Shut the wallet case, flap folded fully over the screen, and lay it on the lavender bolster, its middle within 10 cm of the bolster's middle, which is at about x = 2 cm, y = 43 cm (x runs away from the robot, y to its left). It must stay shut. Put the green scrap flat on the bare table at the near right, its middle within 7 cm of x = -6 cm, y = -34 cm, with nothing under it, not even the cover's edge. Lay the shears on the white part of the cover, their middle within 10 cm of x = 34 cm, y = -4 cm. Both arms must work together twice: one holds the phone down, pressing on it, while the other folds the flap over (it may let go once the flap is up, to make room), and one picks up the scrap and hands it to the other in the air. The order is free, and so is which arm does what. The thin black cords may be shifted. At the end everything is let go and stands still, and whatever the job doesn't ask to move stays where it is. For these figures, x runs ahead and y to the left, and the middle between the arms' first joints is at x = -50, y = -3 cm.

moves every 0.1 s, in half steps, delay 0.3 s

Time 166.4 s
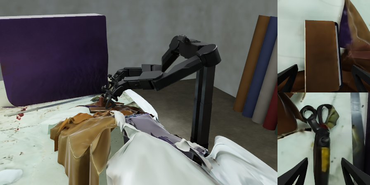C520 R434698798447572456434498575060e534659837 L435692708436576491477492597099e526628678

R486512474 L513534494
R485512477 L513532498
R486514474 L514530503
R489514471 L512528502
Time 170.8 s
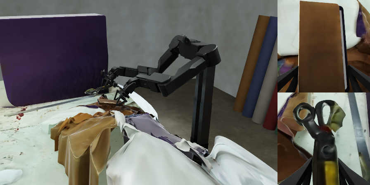C520 R424682770444571456440502580042e522663819 L457679688433573485475498597085e537625647

R486438403490498516490 L537442433494496511490
R488446404493498512490 L538444437497498509490
R489452415494500511490 L537444445497498509490
R490454417494500511490 L535444440498496510490
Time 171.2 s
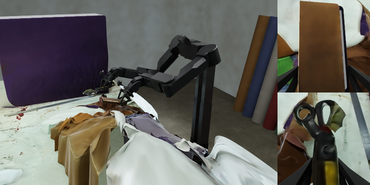C520 R422680757441569458443501582042e520664809 L466673680432571482474500597085e543622637

R490458417494500511490 L532446437499494508490
R490464416495500509490 L533448433498492506490
R491468443495500507490 L516452455499496508490
R492470442493498506490 L516450457499496508490
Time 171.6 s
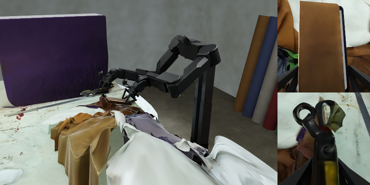C520 R421677744439568459444500583042e518665801 L473670671432571479471501596085e549620629

R488472438495500507490 L525452449500494506490
R489474419495500507490 L532446431500492506490
R495472404493496506490 L531444422502490507490
R494474406493496506490 L529446427502490507490
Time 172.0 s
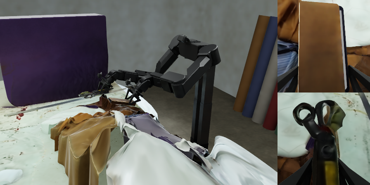C520 R420678734438567459445500584042e516665792 L479667663433571477468502595085e556617622

R490476417496500505490 L528448434502490507490
R491474450 L515456459501494509490
R493474444496498505490 L516456457501496509490
R489472436495500507490 L523458449502494507490
